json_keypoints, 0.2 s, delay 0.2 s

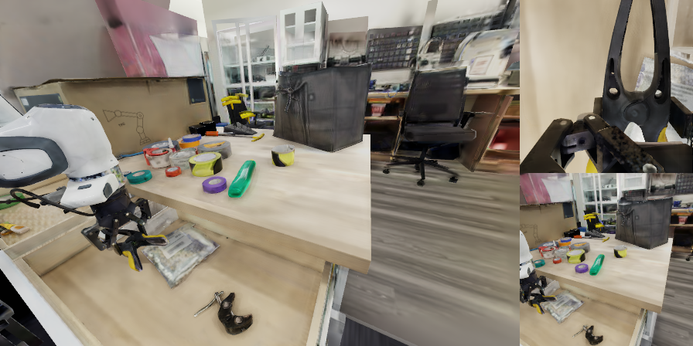R 435 -115 -78, -1 0 -100, 100 -2 -1, 64. Camera 269 -600 281, 79 42 -44, 43 -90 -7
{"arm": {"points": [435.3, -115.2, 41.9, 392.7, -114.5, -77.8, 476.5, -116.2, -78.3]}}

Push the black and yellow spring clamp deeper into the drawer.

{"arm": {"points": [413.6, -104.4, 37.6, 390.7, -102.7, -82.3, 434.9, -106.1, -82.5]}}
